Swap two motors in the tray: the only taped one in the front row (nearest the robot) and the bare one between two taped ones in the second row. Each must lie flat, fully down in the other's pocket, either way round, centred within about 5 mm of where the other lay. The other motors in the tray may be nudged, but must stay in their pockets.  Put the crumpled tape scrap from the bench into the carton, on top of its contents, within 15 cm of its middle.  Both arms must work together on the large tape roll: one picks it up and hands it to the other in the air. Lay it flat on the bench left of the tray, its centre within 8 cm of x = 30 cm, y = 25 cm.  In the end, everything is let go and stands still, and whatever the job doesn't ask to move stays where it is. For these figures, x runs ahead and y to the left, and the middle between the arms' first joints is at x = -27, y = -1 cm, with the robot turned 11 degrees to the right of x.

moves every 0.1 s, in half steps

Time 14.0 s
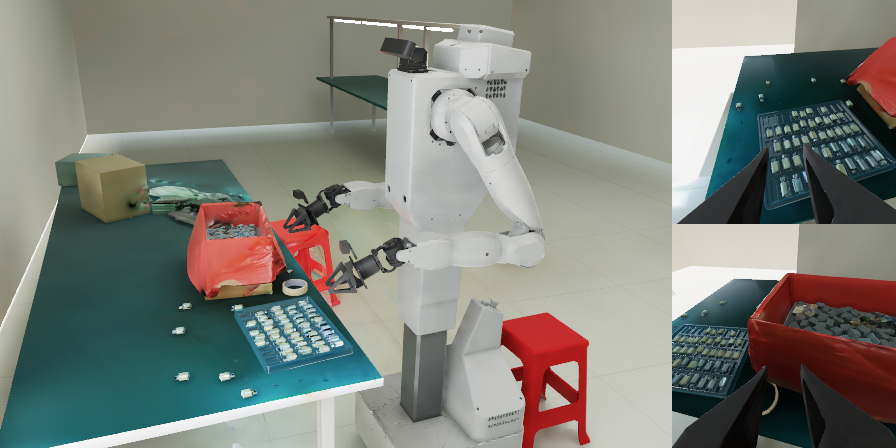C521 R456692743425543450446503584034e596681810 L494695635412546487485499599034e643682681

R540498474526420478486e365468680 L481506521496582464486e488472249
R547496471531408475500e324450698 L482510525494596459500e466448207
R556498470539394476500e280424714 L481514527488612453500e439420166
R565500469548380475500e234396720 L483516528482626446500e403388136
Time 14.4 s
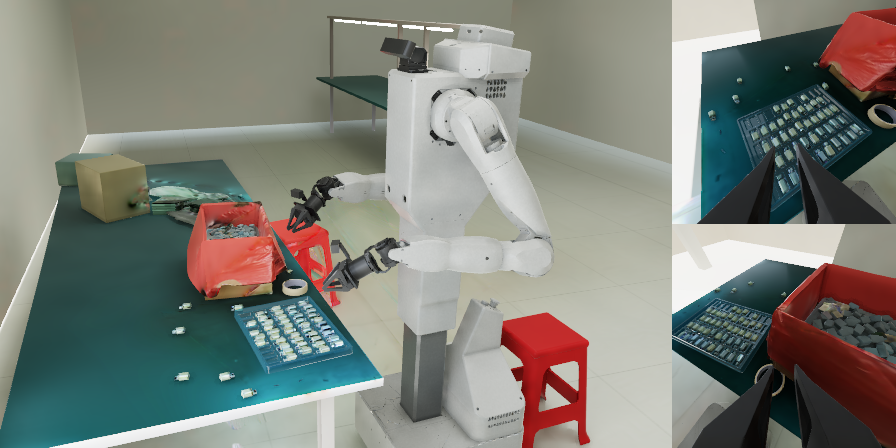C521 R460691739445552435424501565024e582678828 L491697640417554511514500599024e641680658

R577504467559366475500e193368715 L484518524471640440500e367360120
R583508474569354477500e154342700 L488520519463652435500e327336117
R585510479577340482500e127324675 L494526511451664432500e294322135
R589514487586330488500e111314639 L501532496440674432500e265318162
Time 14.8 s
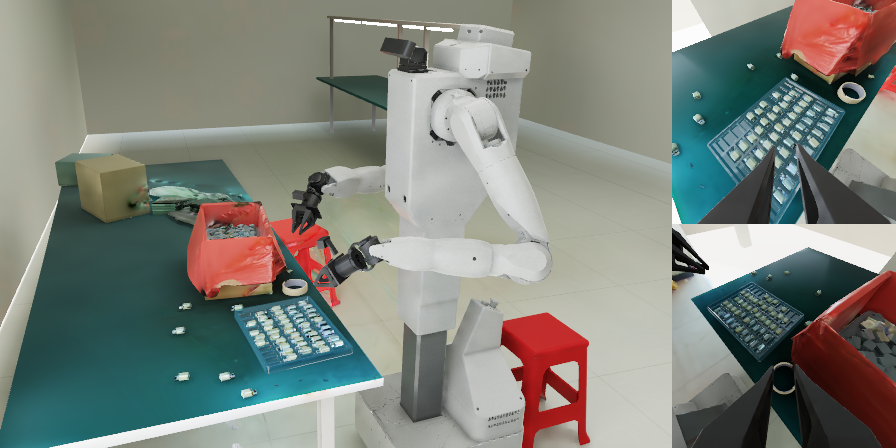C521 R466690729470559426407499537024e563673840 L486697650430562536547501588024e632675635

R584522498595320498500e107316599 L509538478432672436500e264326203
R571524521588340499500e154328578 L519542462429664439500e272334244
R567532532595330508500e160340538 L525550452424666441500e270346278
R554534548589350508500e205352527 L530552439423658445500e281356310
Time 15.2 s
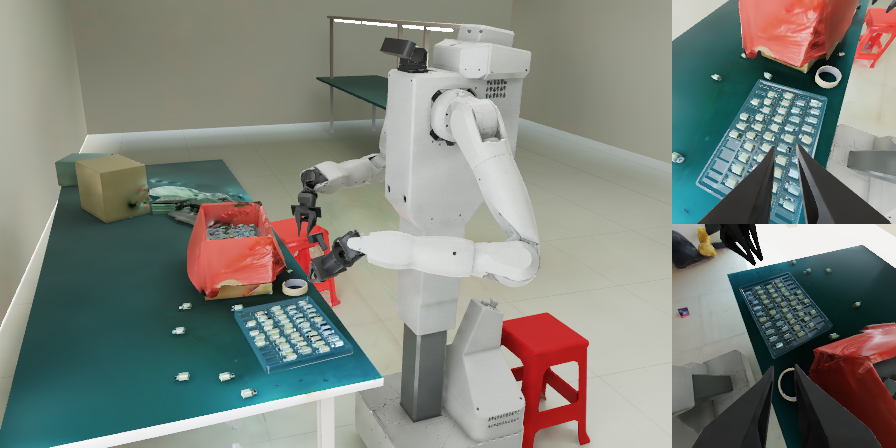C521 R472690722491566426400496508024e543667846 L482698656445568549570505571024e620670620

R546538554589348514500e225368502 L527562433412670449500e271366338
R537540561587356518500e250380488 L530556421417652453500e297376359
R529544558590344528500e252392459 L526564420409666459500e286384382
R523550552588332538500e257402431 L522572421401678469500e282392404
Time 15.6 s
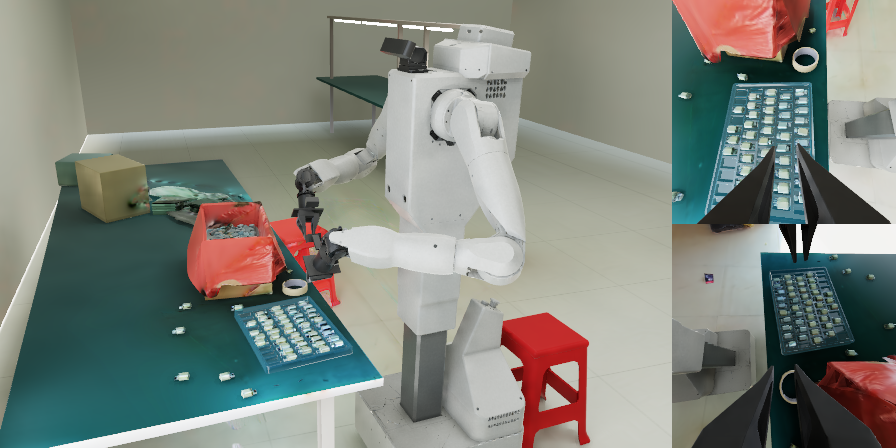C521 R478691717513575436404492472024e525662846 L482701660467577555591509542024e606664609

R516554542589320547500e260410406 L515580422395690477500e279400422
R508558535587306559500e267416388 L508586424389702488500e284408439
R503564527585294569500e272420373 L500592427386714497500e290414455
R497568520580282582500e281422361 L493596429382722511500e303422466
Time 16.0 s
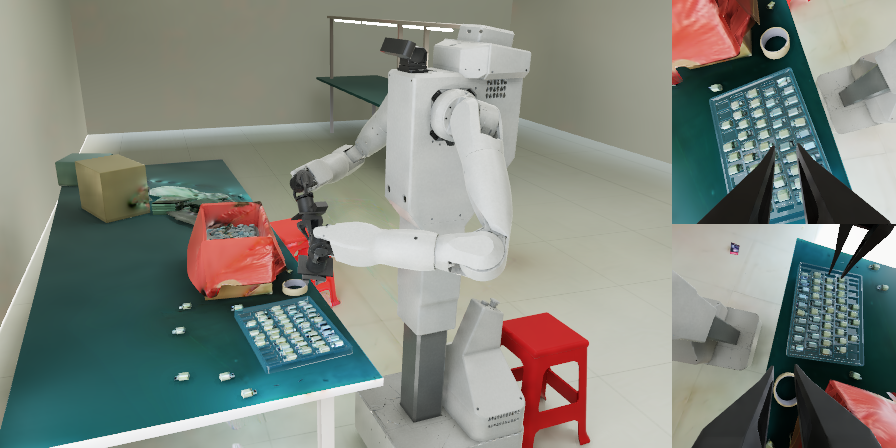C521 R482694715524582448418489444024e513658842 L482706662486585550599513505024e593658604

R493572512576270593500e290424354 L485600432383730522500e319430476
R487574506569262601500e304426353 L479612436386728529500e342444487
R484576498561254609500e316428353 L475622441392722536500e366460498
R477574498555262609500e332430361 L476624446408690529500e392476508
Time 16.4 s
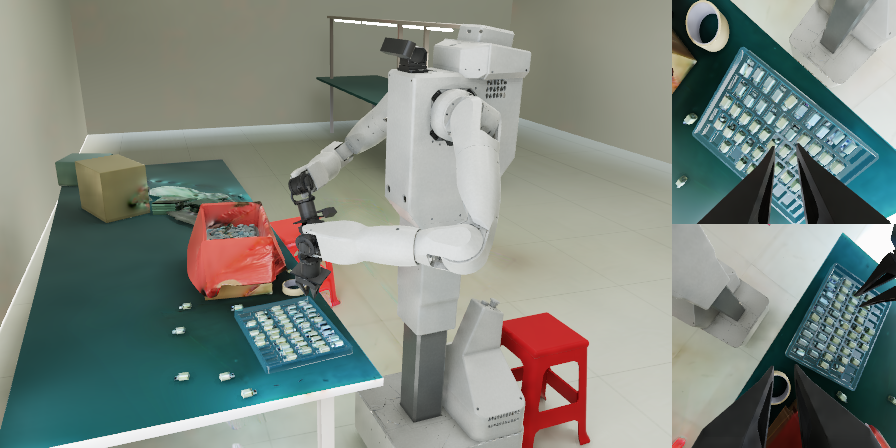C521 R485697713527589463444484419024e501653836 L481716659499596527583516446024e581653602

R477570493549270607500e348436370 L476620457428650522500e416492517
R471562498544294598500e367438383 L480598467450602513500e443500519
R467552502542318587500e383442396 L490574481471556504500e466506517
R464542505535346576500e403446412 L495536496492516499500
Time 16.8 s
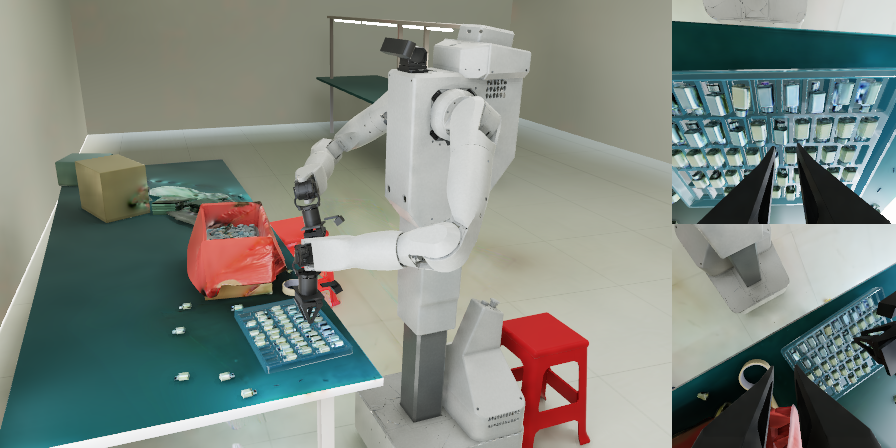C521 R486703712520597483494484401024e490648828 L480733654501600499540499408024e572653604

R463528503530378561500e420452429 L495512507
R465514502522414545500e441462448 L495504502
R469500497513450528500e462474466
R479490492504484512500
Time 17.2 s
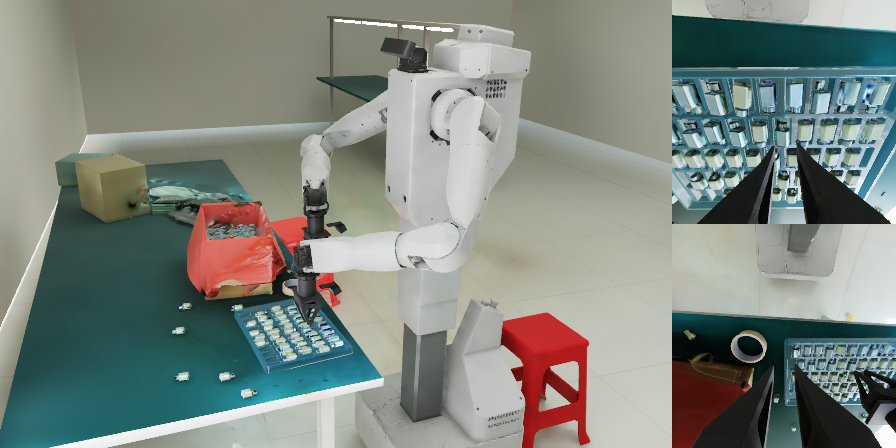C521 R484707713502600500540499409024e482644821 L479734654501600500541499409024e572654605

R489492494
hold
hold
hold
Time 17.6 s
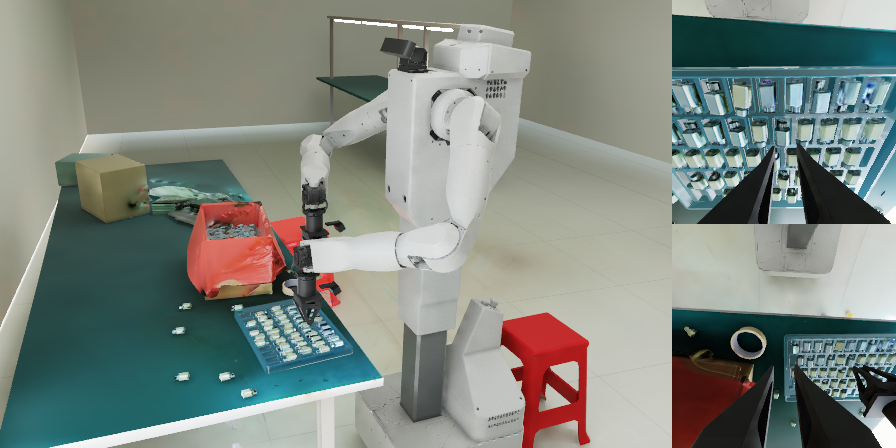C521 R482705712501600499540499408024e482643821 L479734654500600500541499409024e572654605

hold
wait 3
L499506504
L498512510
L498518510
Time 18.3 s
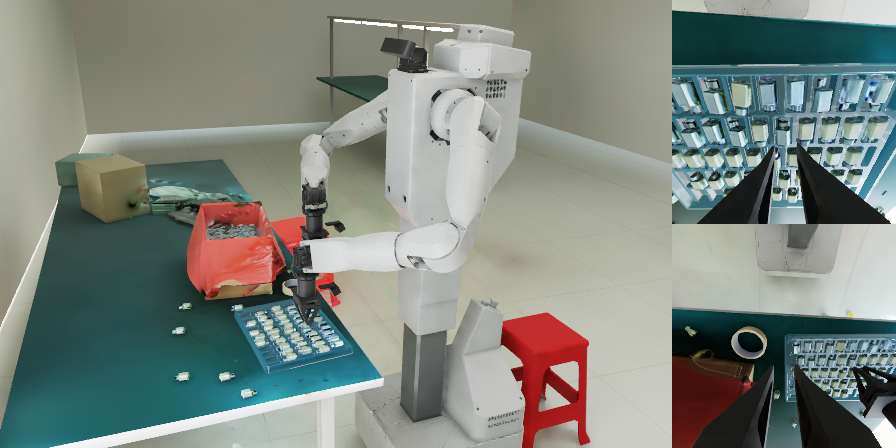C521 R482705712501600499540499408024e482643821 L478734654500600499541499409024e572654605

L501520509
L503518503
L504516501
L504512501
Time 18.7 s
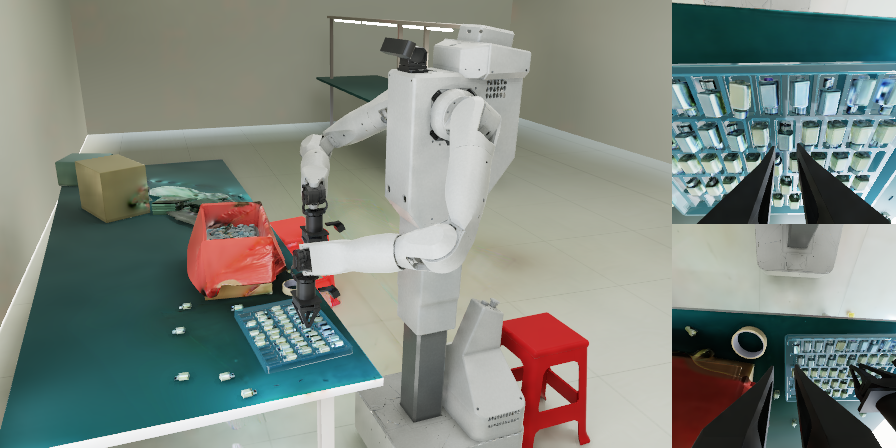C521 R482705712501600499540499408024e482643821 L478737655500600499541499409024e571655606

L503506503e497496497
L504504506e497494497
hold
L496498499
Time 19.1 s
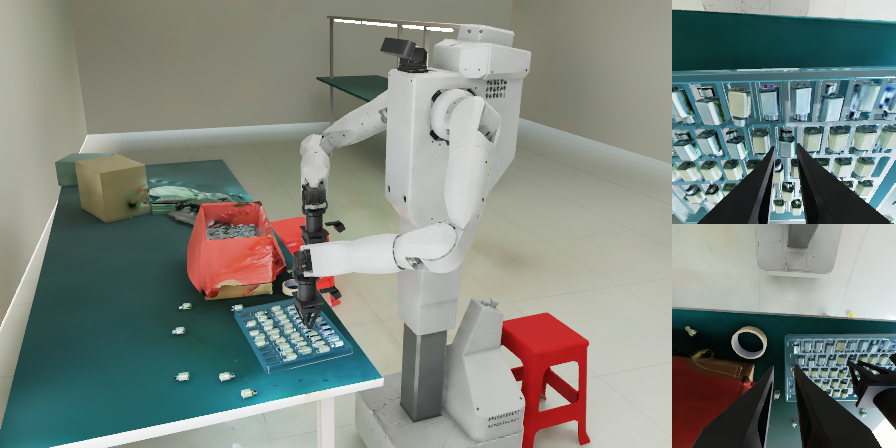C521 R482705712501600499540499408024e482643821 L479738656500600499540499408024e571655606

hold
L504502501
hold
hold
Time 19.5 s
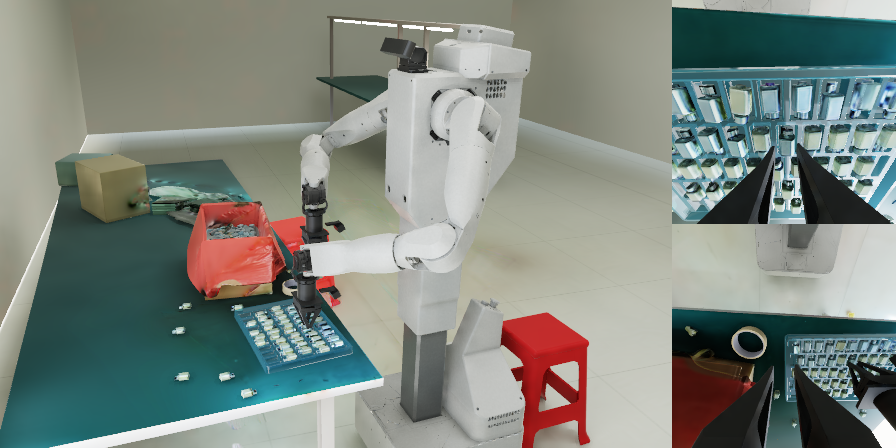C521 R482705712501600499540499408024e482643821 L479738656500600499540499408024e571655606

hold
hold
L499504497
L498506495
L500512496
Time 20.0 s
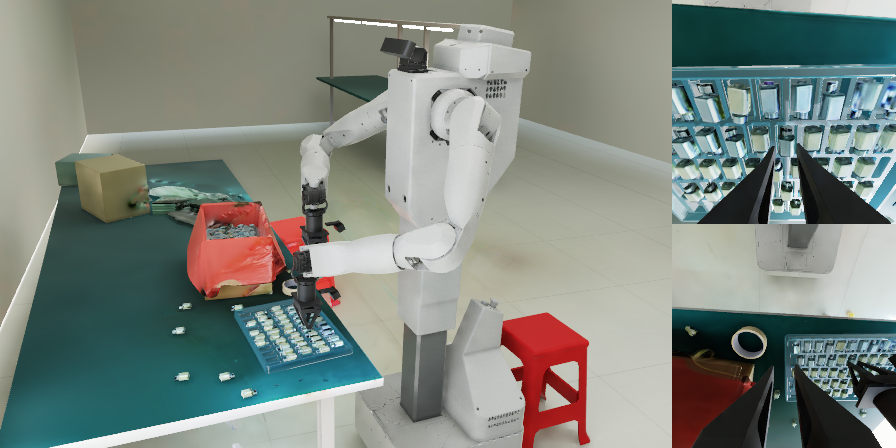C521 R482705712501600499540499408024e482643821 L478739655500600500541500409024e570655606

Re486484497 L499518497
Re484480496 L501520498
R494496498 L502520501
R494496498 L501512503
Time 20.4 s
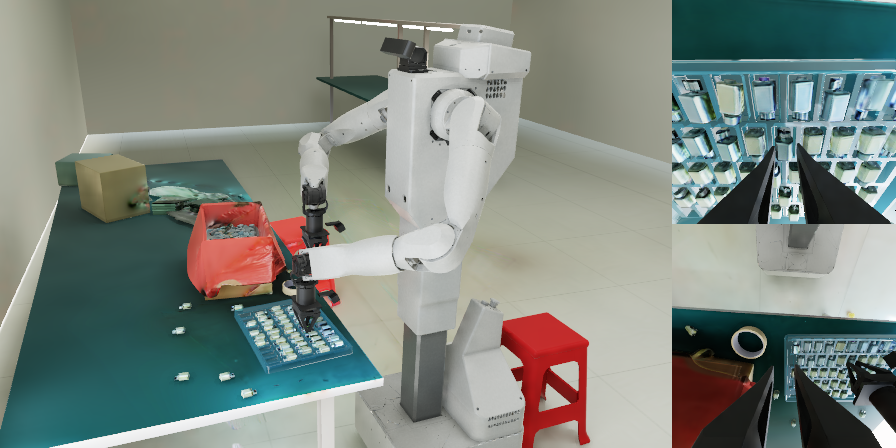C521 R482705712500600500540499409024e480641820 L478741654500600500541500409024e570655607

R504504501 L503508503e496496499
R506504502 L503508503500502500488
L503508503500502500488
L502508505502500501493
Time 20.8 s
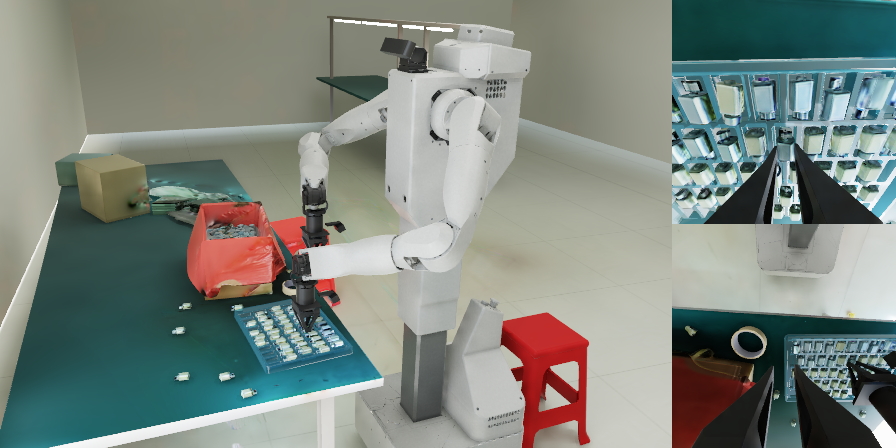C521 R482705712500600499540499408024e480641820 L478741654500600499540499408019e569654606

L504508501500500500494
L504508501500500500494
L504508501500500500494
L504508501500500500504
L504508501
L504482501
L504458501
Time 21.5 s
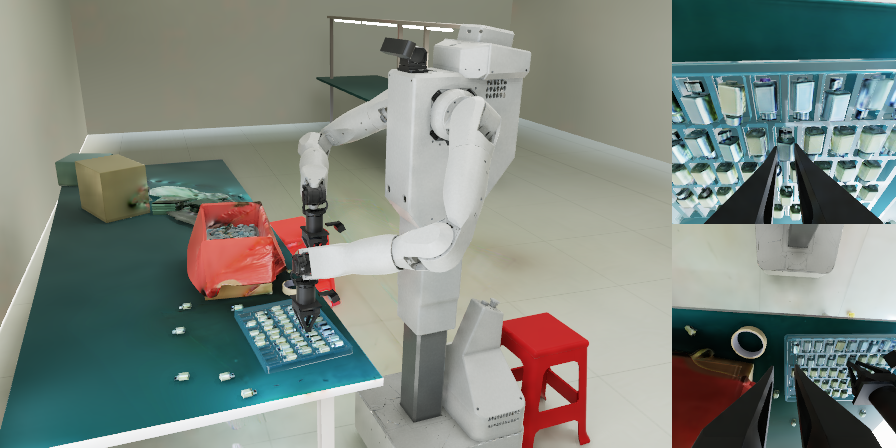C521 R482705712500600499540499408024e480641819 L478740655500600499540499408019e570653605

R501508475 L509432471
R505518448e482506446 L513420437
R513530404e478520402 L516426384
R517532370 L521436354
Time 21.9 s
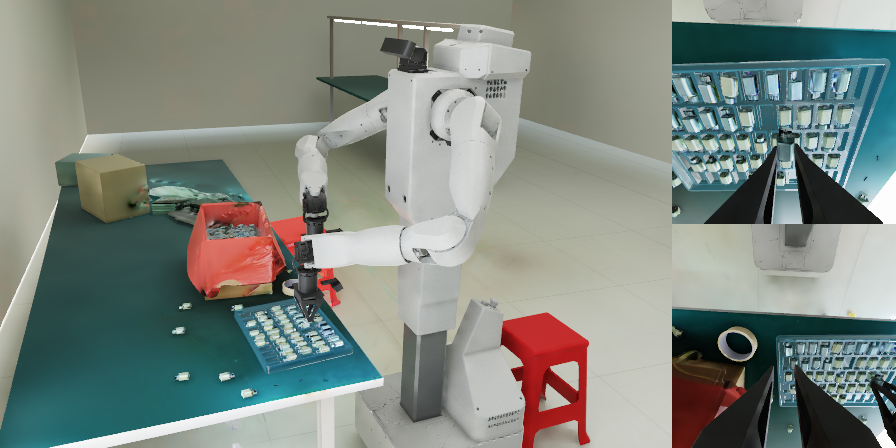C521 R483710703501600501539500408024e477643810 L480726644500600500539501408019e575646597

R516536350 L522452348
R521544343e500540342 L521462350
R522556352e509536352 L517470354
R522568363e519536360 L515474358e534440462
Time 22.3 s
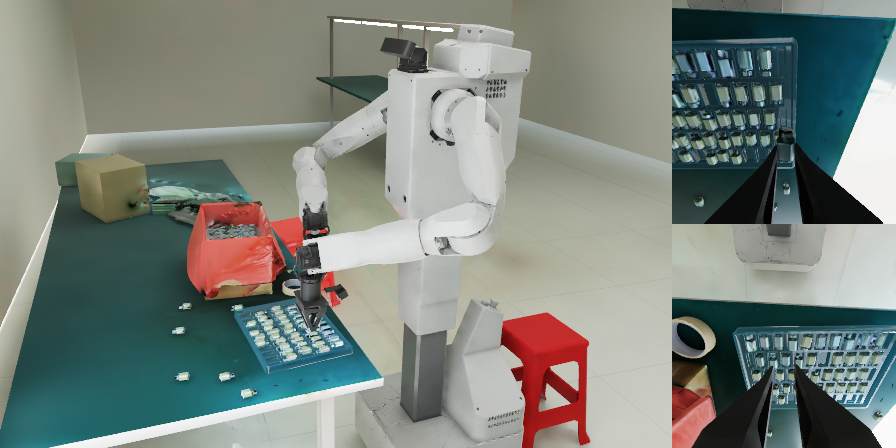C521 R484716684501600500539500408024e477648791 L484719620500600501540501408019e584636589

R517570406e525534400 L511478387e522448470
R514568446e526532442 L506478410
R515558484 L498482450
R506548507 L499496485
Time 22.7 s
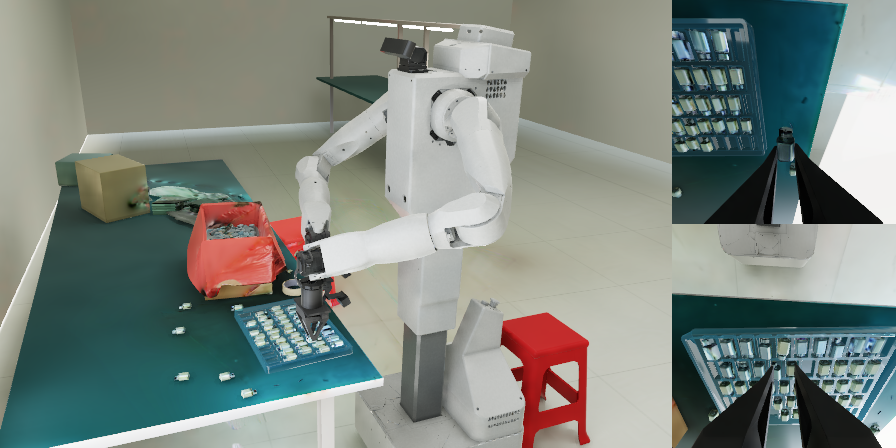C521 R486728671500600499540499408024e481654778 L485716601500600499541499409019e588629584

R500532504 L500502504e491482495
R503520499 L500502504e490478492
R505510498 L495492496
R504504495e510512497 L485482494
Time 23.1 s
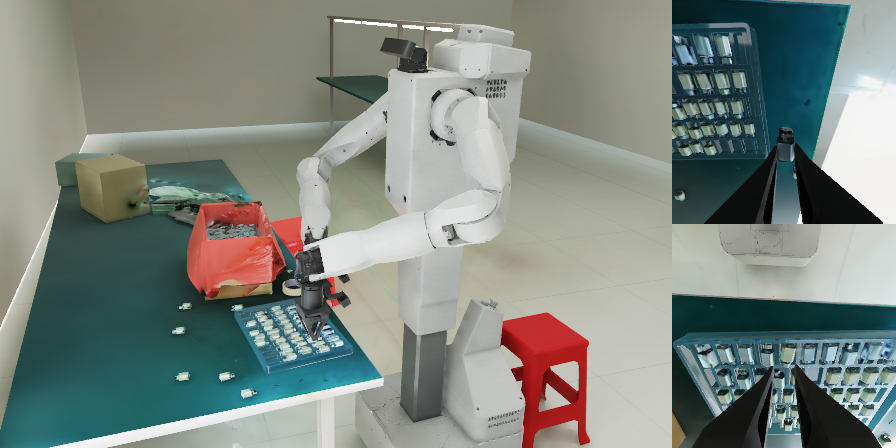C521 R486733672500600500539500408024e482655778 L484715603499600500540500408019e586627584

R505502498e509510499
R507502498 L511512504
R505500498 L510512502
R505500498
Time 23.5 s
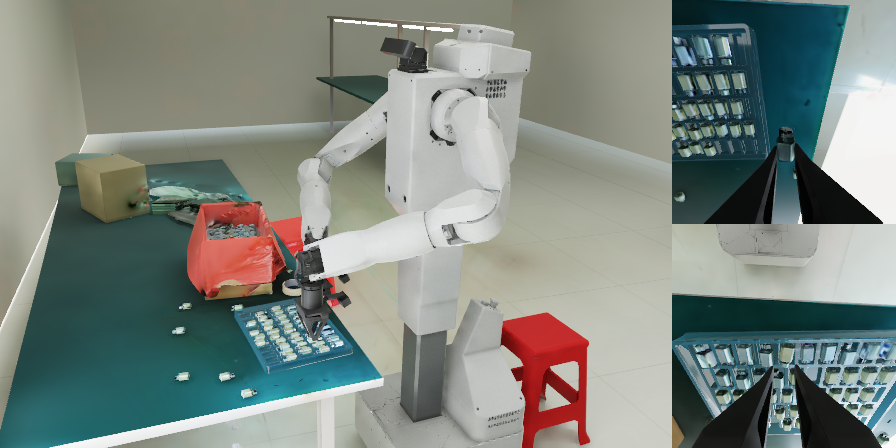C521 R486733672500600499539499408024e482656778 L486717603501600499539499408019e586627584

L498496499
L498496499
hold
hold
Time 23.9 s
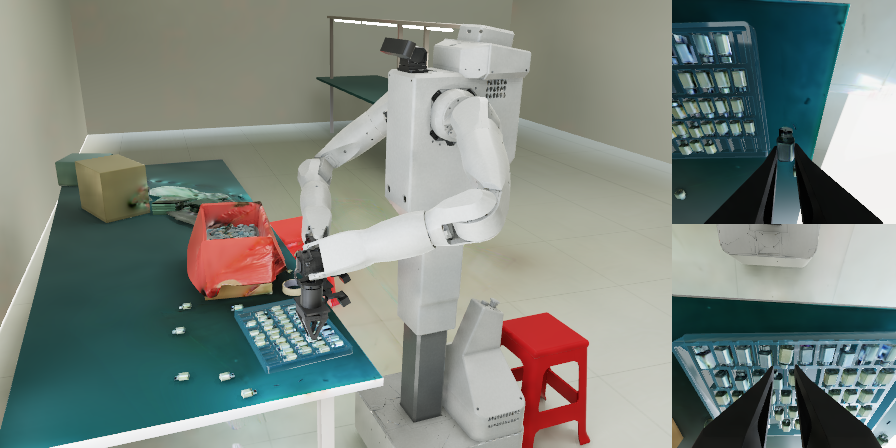C521 R486733672500600499540499408024e483656778 L485716603500600499540499408019e586626584

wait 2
R501510498500498500500
R503520497500496500500
R503524497
R504522500
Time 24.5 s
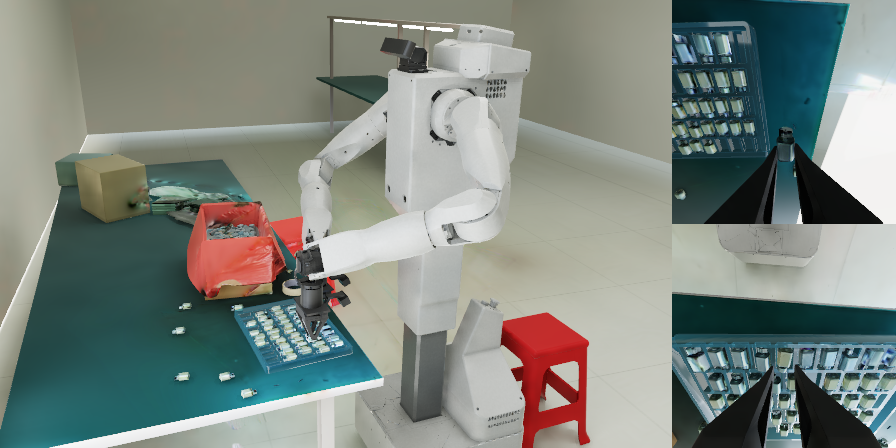C521 R486735671500600499541499409024e483657777 L485716603500600499540499408019e586626584

R502516501
R498512499e513512501
R498508499e511512500
R504506501
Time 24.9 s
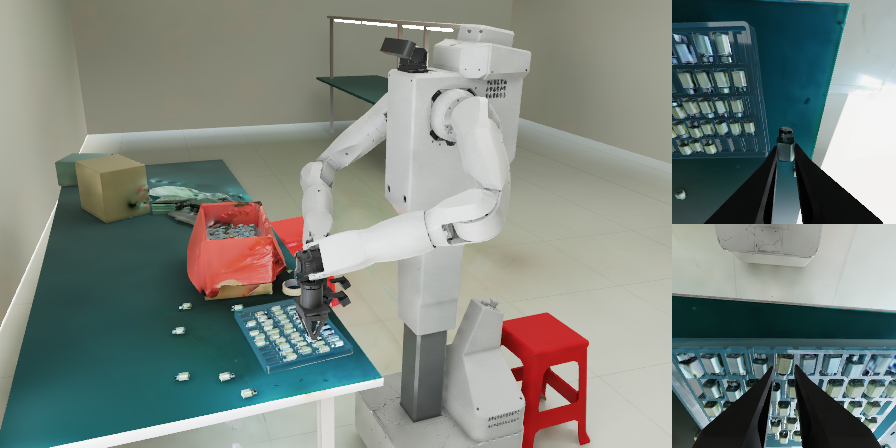C521 R487738671500600499541499409024e485659777 L485716603500600499540499408019e586626584

hold
hold
hold
R498510499
R498518499
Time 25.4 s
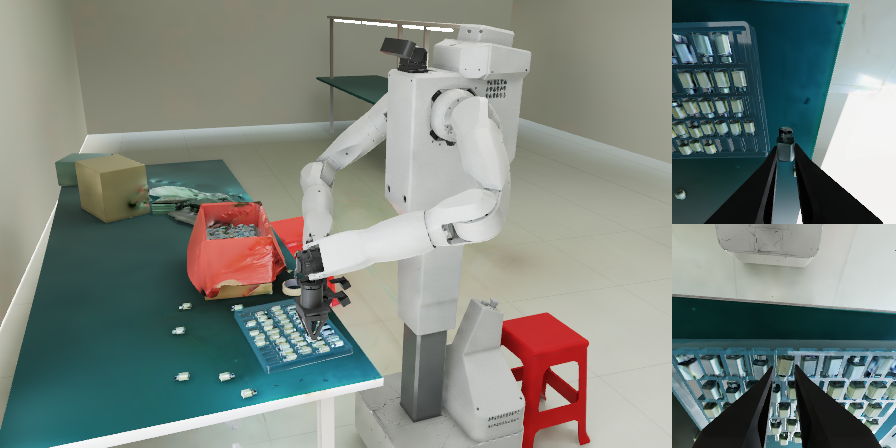C521 R486739671500600499541499409024e485659777 L485716603500600499540499408019e586626584

R498522499
R502520501
R503514499
R502506501
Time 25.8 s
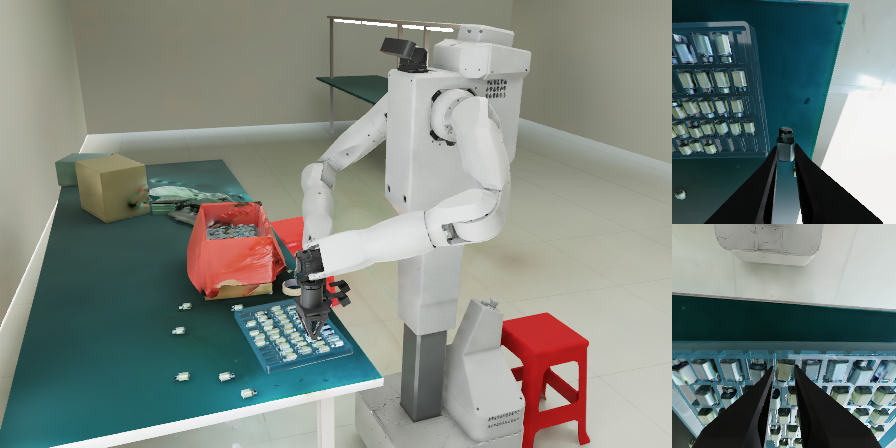C521 R486741671500600500541500409024e486659776 L485716603500600499540499408019e586626584

R502506501500500500487
R502506501500500500487
R503506499498500499492
R503506497498500499493
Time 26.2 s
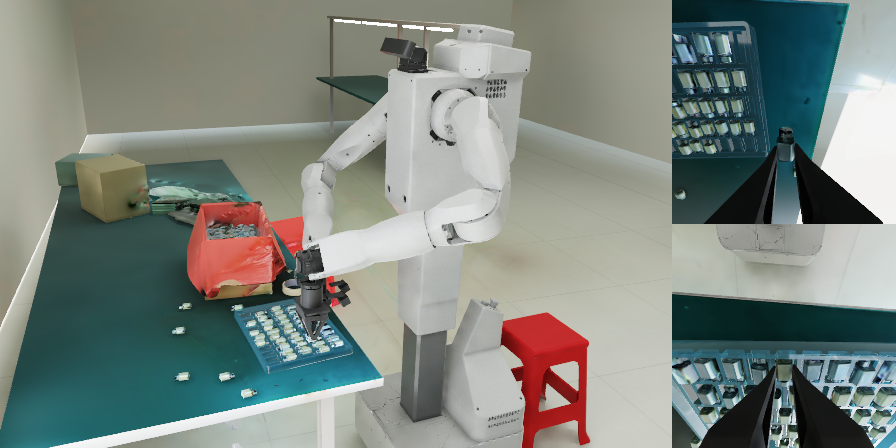C521 R486741671500600500541501409019e486659776 L485716603500600499540499408019e586626584

R503506497499500497493
R503506497499500497493
R503506497
R503506497
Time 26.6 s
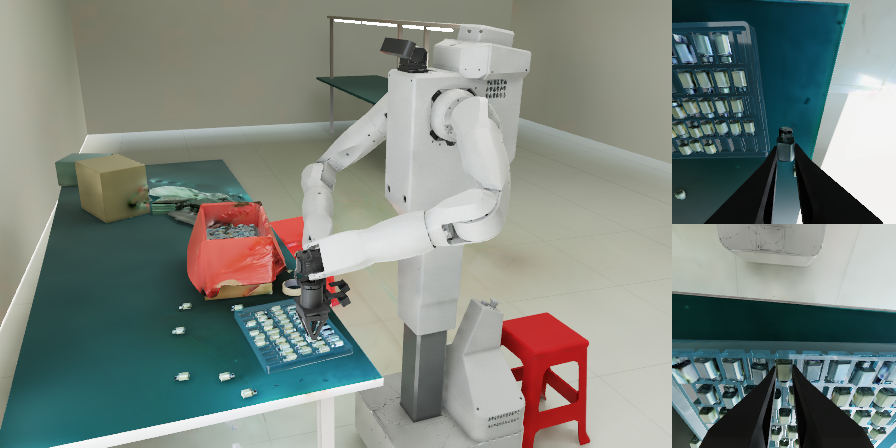C521 R486741671500600501542501409019e486659776 L485716603500600499540499408019e586626584

R503486497
R503466497
R498446493
R494436487e489488500
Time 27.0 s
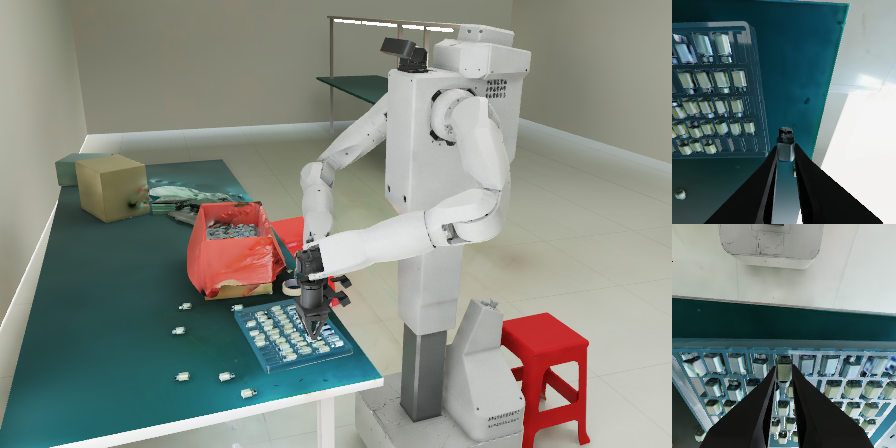C521 R487735671501600501542500409019e485658775 L485716603500600499540499408019e586626584

R480452462e495492474
R474472445497502501490
R472488432
R479492426498500499504
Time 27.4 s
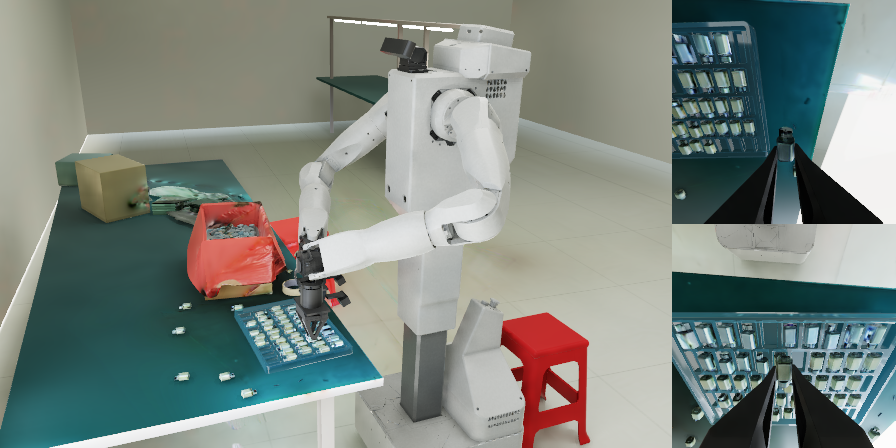C521 R483730663500600500541500409019e485657770 L485716603500600499540499408019e586626584

R486508446
R489520468
R493524489500502500490
R492524499
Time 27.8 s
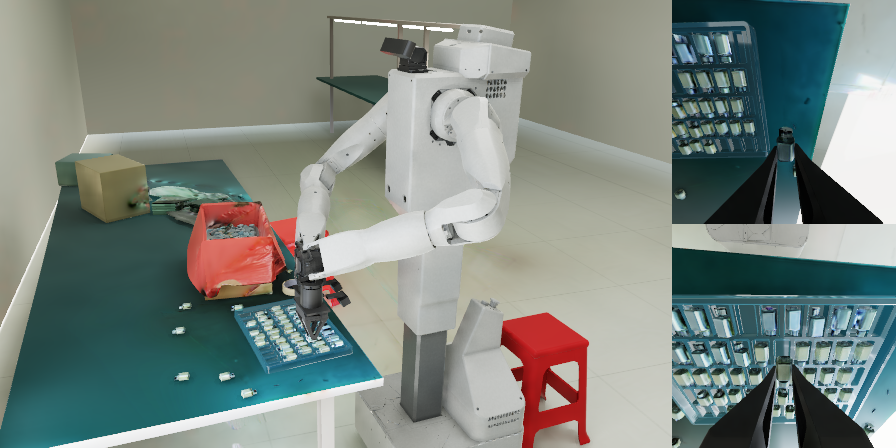C521 R480732655501600499541499409019e486657761 L485716603500600499540499408019e586626584

R499522502502500501504
R504520500
R505514498
R503512499498500499490
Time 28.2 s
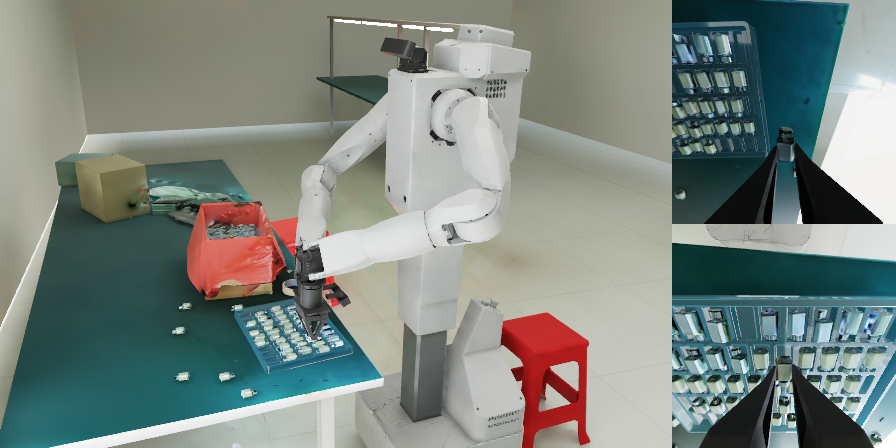C521 R480736655500600500541500409019e487658761 L485716603500600499540499408019e586626584

R500508500
R499504502500502500504
hold
hold
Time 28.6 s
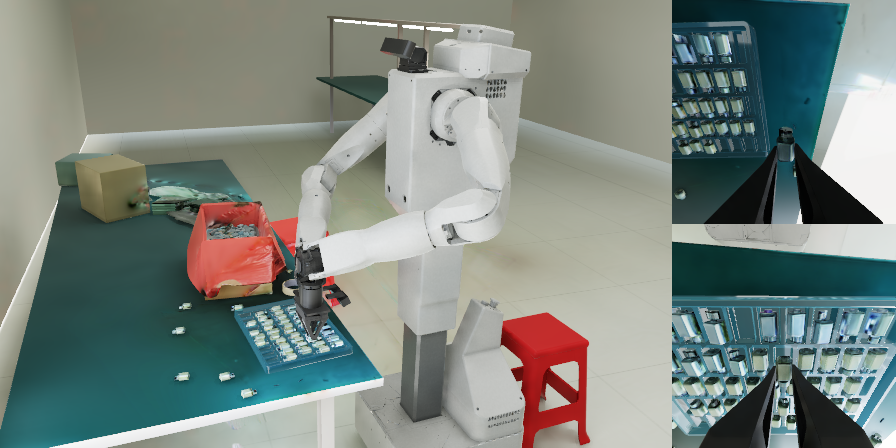C521 R480737655500600499541499409019e487658761 L485716603500600499540499408019e586626584

R500502500500500500490
R499512502
R499520502500500500504
R501522503
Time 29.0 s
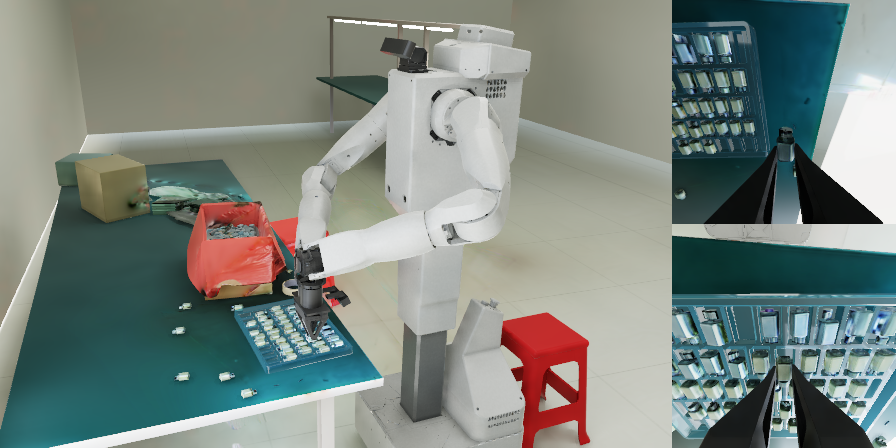C521 R479739655500600500540500408019e488658761 L485716603500600499540499408019e586626584

R504520501
R503510499500500500490
R501504498
R501500498500500500504
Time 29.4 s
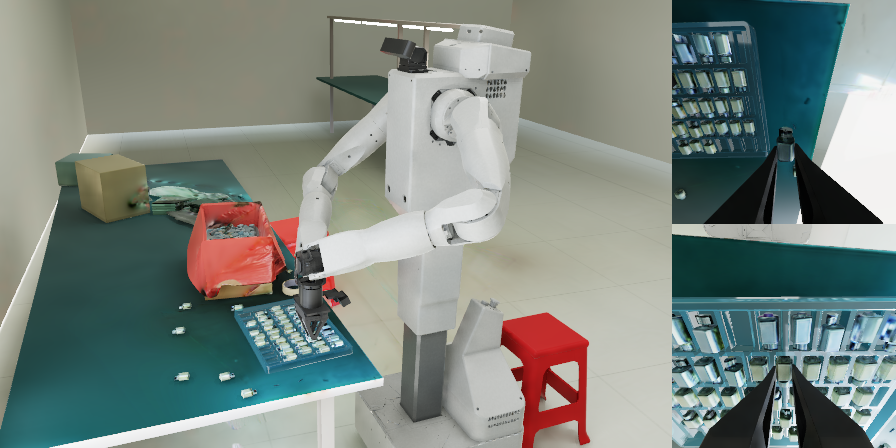C521 R480741656500600500540500408019e488659760 L485716603500600499540499408019e586626584

hold
hold
R501500498500500500514
R500500500500500500505
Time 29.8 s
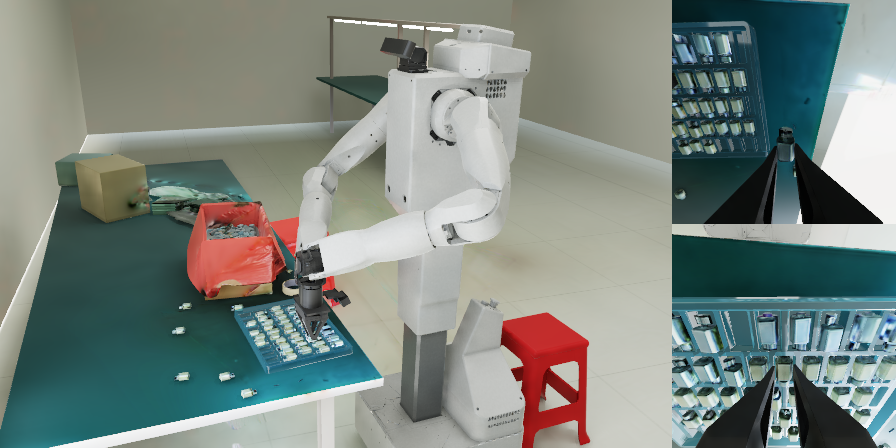C521 R480741655500600500540499408024e488659760 L485716603500600499540499408019e586626584

hold
hold
hold
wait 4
R500478500
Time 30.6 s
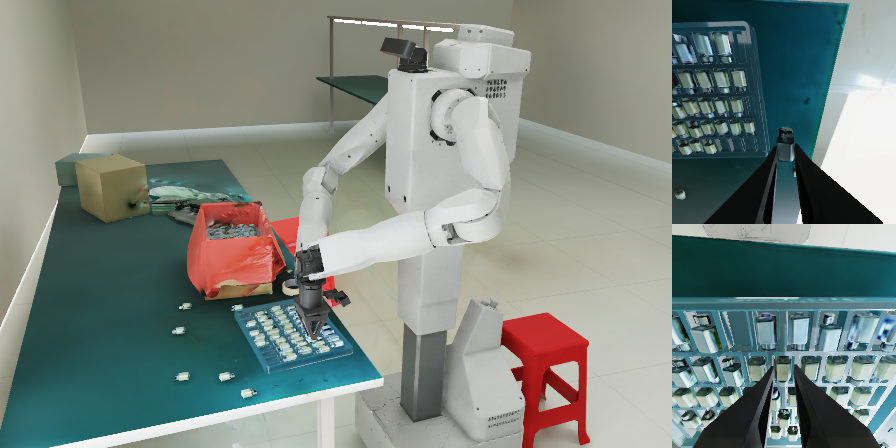C521 R480741655500600499540499408024e488659760 L485716603500600499540499408019e586626584

R501454498
R497436518496510499510 L500502523
R488424538496522500510 L499506549e485494501
R477442588496544500507 L497510591e474502505
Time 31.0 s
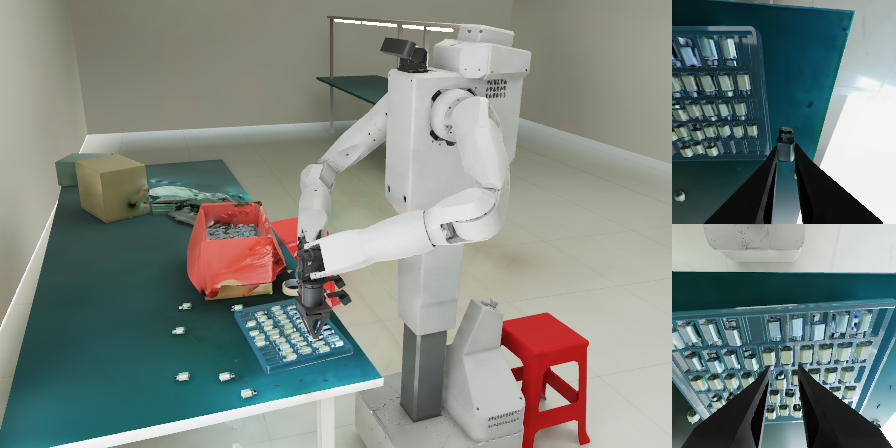C521 R482730658501600499535498406032e486658765 L486717605500600498541498409019e586626583

R477466622496558500500 L494508617
R481480645496568499500e506512654 L484502637
R487482658497572497500e515508664 L491512646
R490484661494574498500e524502667 L501518644
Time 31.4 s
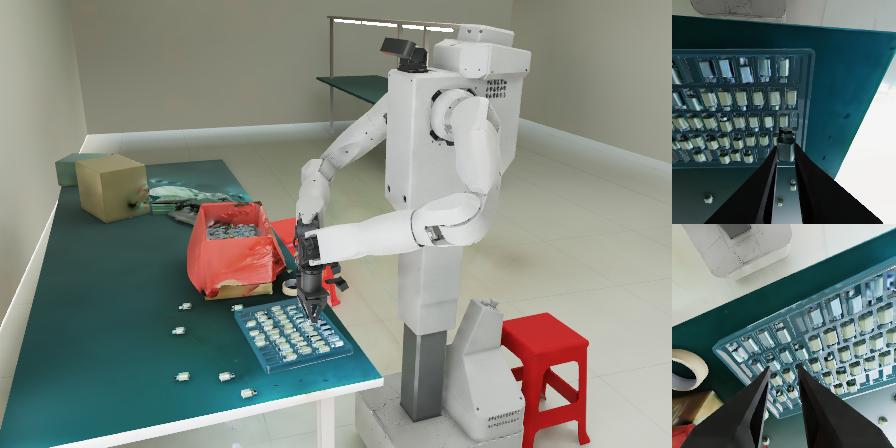C521 R478724680500600495494495400033e486659790 L484718631499600498541499409019e578630587

R488482667494578500500e533496671 L503520644
R485490674495582502500e545490675 L500518646
R486500683495586502500e558486678 L497516644
R488510690495588502500e571482679 L499520639
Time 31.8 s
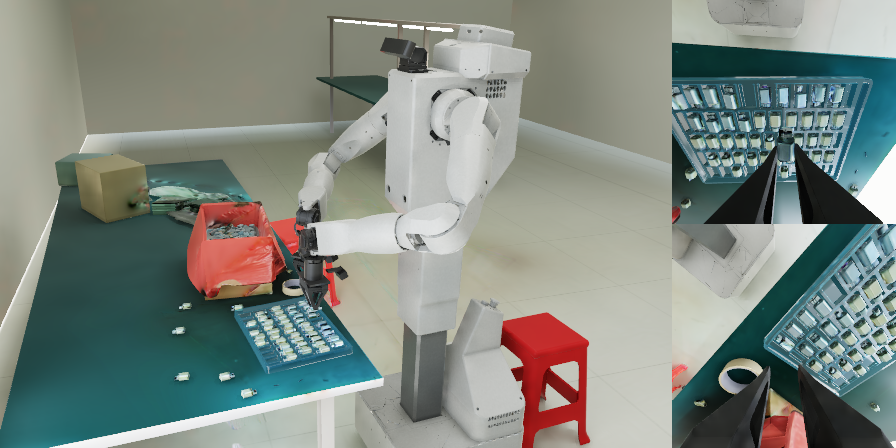C521 R475721699497600492459491409033e490658811 L484720653499600498541498409019e570638593

R491516693497590503500e583478675 L501526633
R490524689497586503500e589478660 L502542584e478552547
R494532680499580504500e595480643 L500554540e495544535
R497546632501556503500e579494596 L504558506
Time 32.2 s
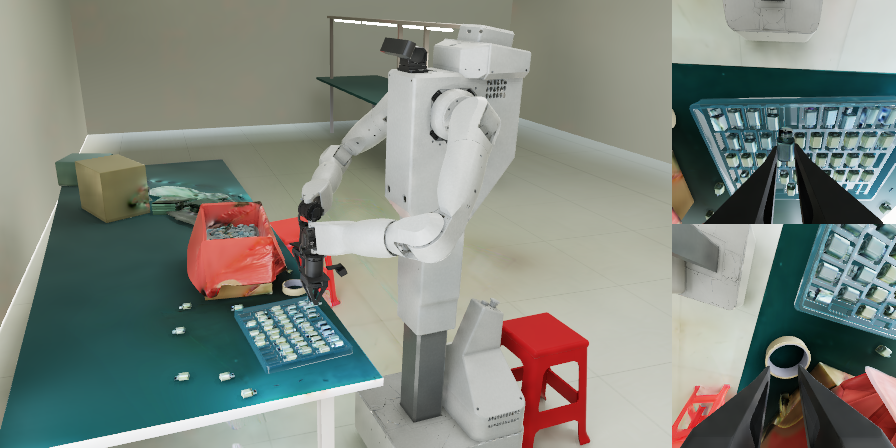C521 R472723724491599491425488435033e502656833 L483726673499600501540501408019e563647602

R501558588502536501500e563508554 L508552490
R506544545501518498500e542512525 L502532501
R511524515501506496500 L499522502
R504502501 L498518506
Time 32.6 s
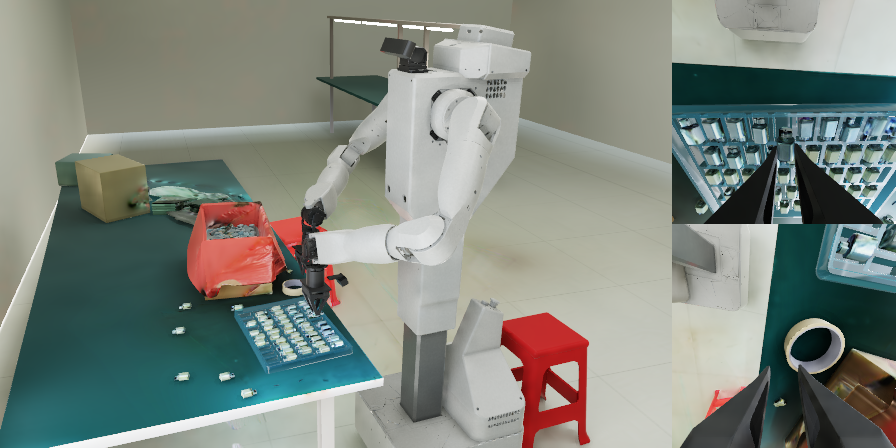C521 R473731736490599494416489448033e510657841 L484734670500600499541499409019e565649603

R496496494 L498518506
R495496496 L500518504
R495496496e515514495 L502516505
R497496497e515514495 L502510505
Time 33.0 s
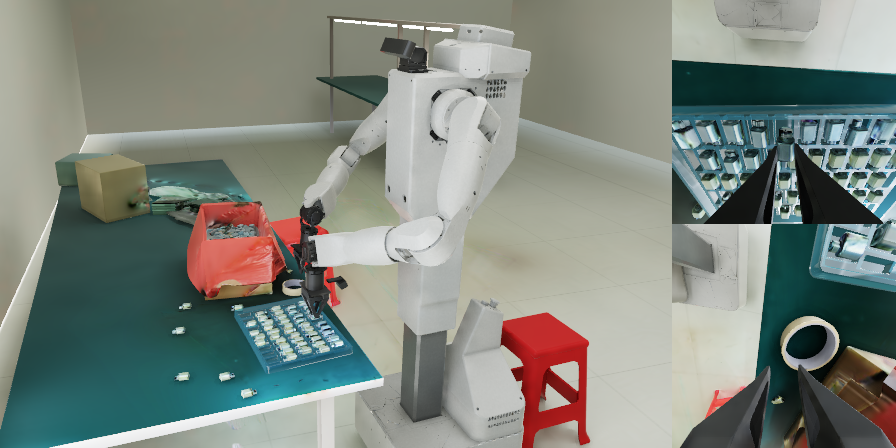C521 R471729735489599494415487449033e511658840 L484737670500600499541499409019e564650604

R504502495 L501506503
R515508501 L499504504
hold
R493496502 L501504503
